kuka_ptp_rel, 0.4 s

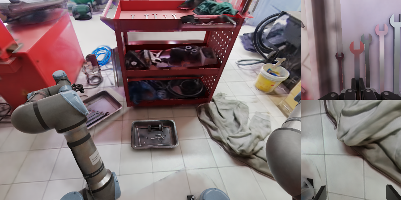R joints -143 -99 -87 -103 103 -56, 223 -717 271, 0 38 -93, 0 -93 -38, 88. L joints -61 -124 -83 -63 89 80, 668 514 77, 1 -2 -100, -78 -63 0, 8. Camera -106 -15 959, 69 -3 -73, -3 -100 1

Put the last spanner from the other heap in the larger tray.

L: PTP_REL {A1 0.01, A2 -0.03, A3 0.03, A4 0.00, A5 0.00, A6 0.33}
L: GRIP(0.0)
